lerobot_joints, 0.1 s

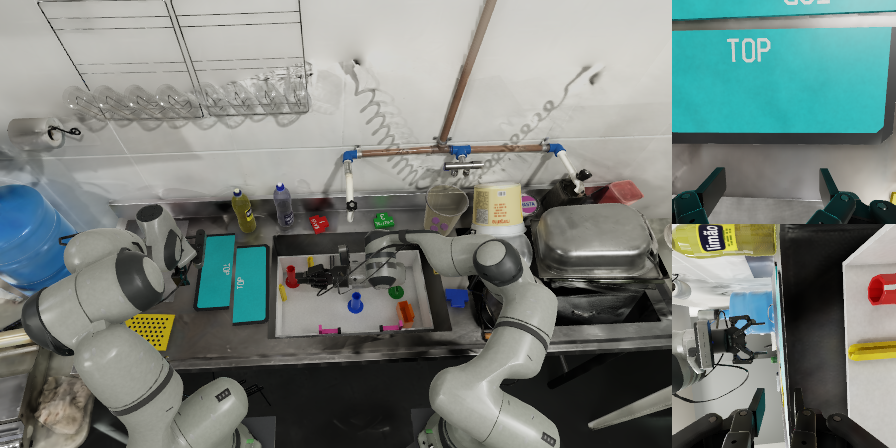R joints -32 79 53 -110 66 145 -71, 502 108 16, 6 99 -10, -5 -10 -99, 30. L joints 38 26 -18 -126 16 150 95, 528 480 44, 0 0 -100, -100 -2 0, 84. Camera -122 16 1250, 56 -3 -83, -5 -100 0
{"right_j1.pos": -32.5, "right_j2.pos": 79.3, "right_j3.pos": 53.0, "right_j4.pos": -110.1, "right_j5.pos": 65.8, "right_j6.pos": 145.0, "right_j7.pos": -71.2, "right_grip.pos": 34, "left_j1.pos": 37.7, "left_j2.pos": 25.6, "left_j3.pos": -18.5, "left_j4.pos": -126.0, "left_j5.pos": 16.3, "left_j6.pos": 150.2, "left_j7.pos": 94.6, "left_grip.pos": 95}

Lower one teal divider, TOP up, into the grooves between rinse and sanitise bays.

{"right_j1.pos": -32.4, "right_j2.pos": 82.9, "right_j3.pos": 54.5, "right_j4.pos": -109.3, "right_j5.pos": 68.0, "right_j6.pos": 145.9, "right_j7.pos": -75.8, "right_grip.pos": 34, "left_j1.pos": 37.7, "left_j2.pos": 25.6, "left_j3.pos": -18.5, "left_j4.pos": -126.0, "left_j5.pos": 16.3, "left_j6.pos": 150.2, "left_j7.pos": 94.6, "left_grip.pos": 95}
